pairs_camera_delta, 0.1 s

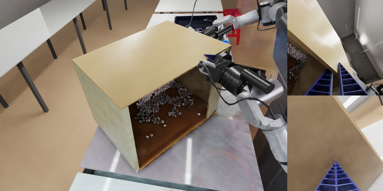R 222 -262 1204, -90 44 -5, -5 1 100, 0. L 252 -157 821, -40 -58 71, 38 -81 -44, 15. Camera 848, -8 -75 -66

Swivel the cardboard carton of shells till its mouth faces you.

R: position x=-13 y=-5 z=-4 rotation rx=-2.0 ry=-0.1 rz=+0.4 | L: position x=+8 y=-14 z=+11 rotation rx=+0.1 ry=+0.4 rz=+0.4 grip=-15
